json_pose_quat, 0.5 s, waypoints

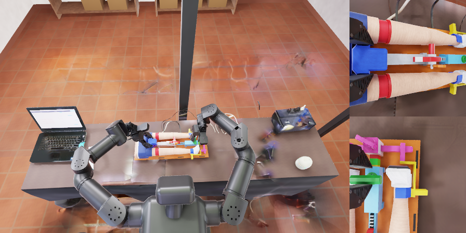R 496 -177 103, 0 2 -100, -4 100 2, 29. L 492 145 102, 1 -50 -87, -100 0 -1, 52. Camera -82 -1 1339, 53 -2 -84, -4 -100 0
{"right": {"position": [0.496, -0.177, 0.103], "rotation": [0.001, 0.018, -1.000, -0.011], "gripper": 0.029}, "left": {"position": [0.492, 0.145, 0.102], "rotation": [0.178, 0.681, -0.685, 0.187], "gripper": 0.052}}

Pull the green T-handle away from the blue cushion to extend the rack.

{"right": {"position": [0.498, -0.204, 0.100], "rotation": [-0.001, 0.012, -1.000, 0.006], "gripper": 0.026}, "left": {"position": [0.494, 0.151, 0.100], "rotation": [0.175, 0.686, -0.682, 0.184], "gripper": 0.041}}
